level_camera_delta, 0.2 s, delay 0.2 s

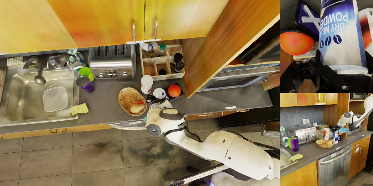R 116 944 271, 18 71 69, -97 1 25, 70. Camera 1095, -1 96 29, 100 1 0

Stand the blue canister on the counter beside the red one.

R500500501500500500517
